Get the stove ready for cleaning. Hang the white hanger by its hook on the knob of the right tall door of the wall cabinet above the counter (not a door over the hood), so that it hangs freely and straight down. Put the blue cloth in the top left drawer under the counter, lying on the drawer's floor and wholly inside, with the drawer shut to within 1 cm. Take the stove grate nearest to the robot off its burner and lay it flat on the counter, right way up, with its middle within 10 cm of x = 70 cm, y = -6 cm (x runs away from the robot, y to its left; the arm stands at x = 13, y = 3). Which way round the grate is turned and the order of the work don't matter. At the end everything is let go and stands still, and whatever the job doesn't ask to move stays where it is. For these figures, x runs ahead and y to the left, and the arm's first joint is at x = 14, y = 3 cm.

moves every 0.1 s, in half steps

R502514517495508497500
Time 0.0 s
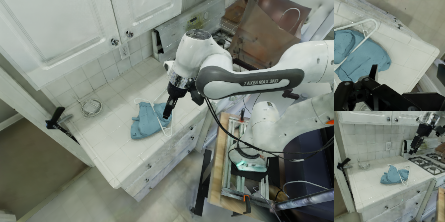C557 R500663354475596487470480407087e633598337

R504530534491514494500
R507548557483524492492
R507558572480530489492
R504556567480530491494
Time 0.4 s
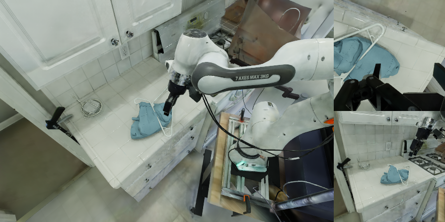C557 R502670362479596484460477411079e631598338

R502556566480532491495
R498556565478534490495
R498552559479532493495
R498554565479534493496
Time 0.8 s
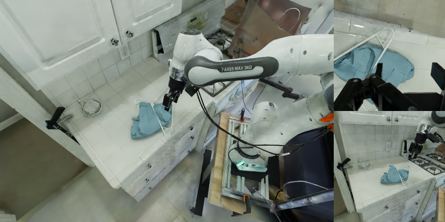C557 R503678372481596478446471421073e625596340

R498556567478534490495
R497552563480532491500
R496552567480534491495
R493552570480534491495
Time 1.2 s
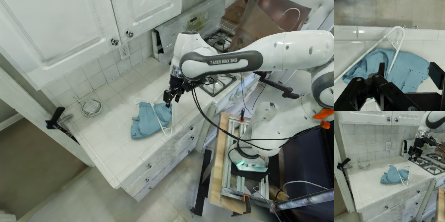C557 R505686380483595472435468431068e619595343

R492546566482532491500
R491548572480534491495
R490550576480536491495
R489546571480532491500
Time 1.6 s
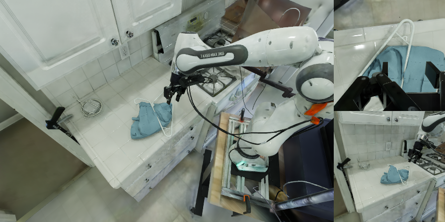C557 R506695390483592465423466447059e610594347

R490550574480534491495
R490552576478534488495
R491546570480532489500
R490548574478534488495
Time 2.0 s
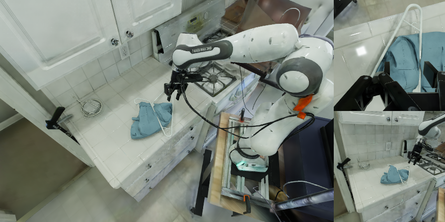C557 R507704401481590461414465462053e600595353

R488546575475536486495
R489536563478530488500
R483536568474532488500
R481538571473536485500
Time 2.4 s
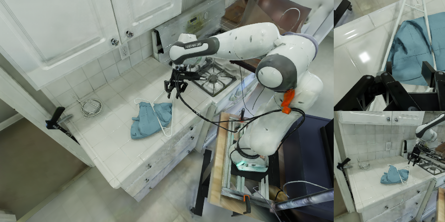C557 R507711410479587455408467480049e590598359

R473536576469542484495
R469538583467544482495
R464534582467544482495
R458530580467544482500
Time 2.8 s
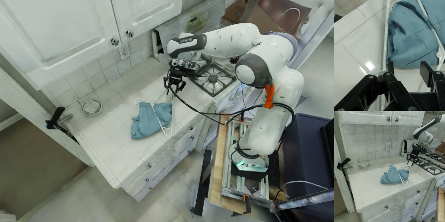C557 R504717420475582449404473504043e579603368

R453524575467544482500
R449518572467544484500
R460508554474532488500
R461504550476528488500
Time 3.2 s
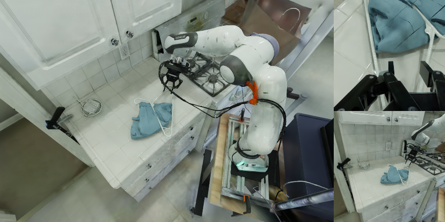C557 R499721429471577444405482525043e570610376

R464500545478528488500
R463498542478528490500
R473496533483520492500
R476498529485518494500
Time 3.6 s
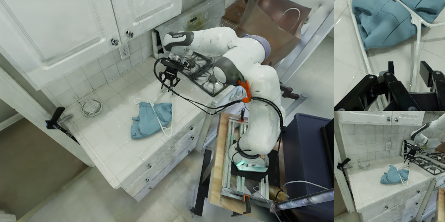C557 R495722434468575442408489537043e567615380

R479496526485516494500
R478494523485516494500
R480494522485516494500
R480494522486516497500
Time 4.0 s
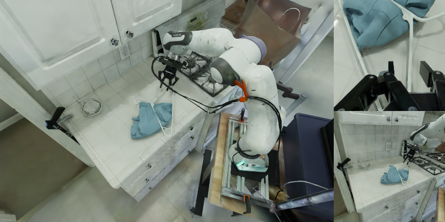C557 R493723437466573441410493544043e565618383

R480494522486514497500
R481494520486514497500
R484492515488510497500
R487492509490506498500
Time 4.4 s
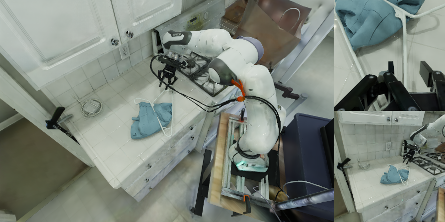C557 R492724439464572441412496548043e564620384

R490490506492504500500
R491488504494504501500
R493488504494504501500
R493488504494504501500
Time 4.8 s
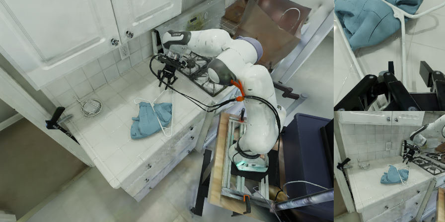C557 R492723439464571440413497549043e564620385

R495490503494504501500
R495494503
hold
hold
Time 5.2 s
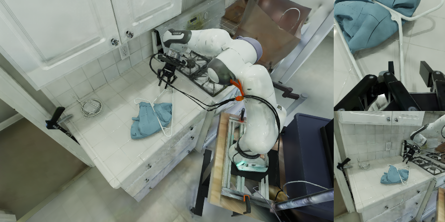C557 R491722440463570439414498550043e564621386

hold
hold
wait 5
R490516481502500500495
R480534464500500500495
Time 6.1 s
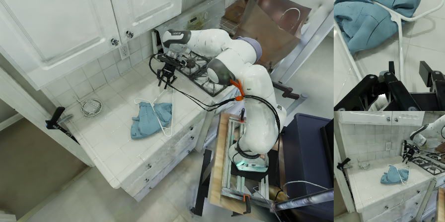C557 R490723439463569438413498550040e563621386

R473548450500500500494
R470562445
R474564448
R476560453506500499500
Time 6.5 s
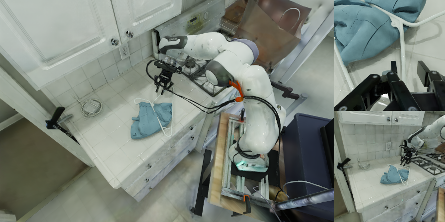C557 R486728432463568436413499550036e561622385

R486546466506500501500
R491536477508500502500
R497526487508500502500
R500522490508500502500
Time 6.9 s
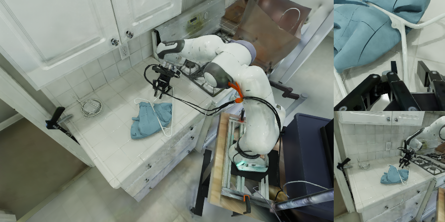C557 R483733428464568436413500550036e560623384

R500520492508500502464
R500520492508500502464
R501518494508500502466
R501516494508500502476
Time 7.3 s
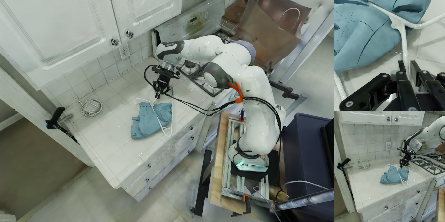C557 R483734427464568436413500550011e559623384

R503516497508500502485
R503514497508500502493
R504490499508500502493
R505464503506500501493
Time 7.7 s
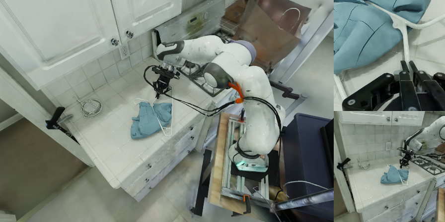C557 R482734427463569438414499550007e560622383

R510438502508504508493
R514416501511510515493
R522406495516516527493
R526402488518522535493
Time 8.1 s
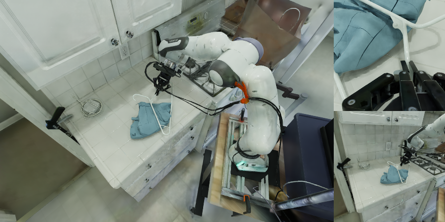C557 R482726429454569444416488554007e565616379

R530406478519524540493
R532412471521526542493
R533414467521526542493
R531416466521526542493
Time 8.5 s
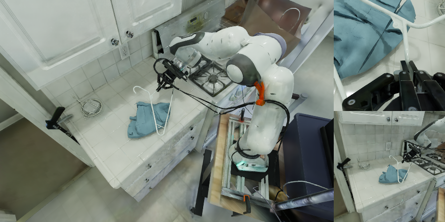C557 R484716428434563458429466561007e576605371

R528412468521526542493
R525406473523526543493
R522398477523524543493
R519390480523524543493
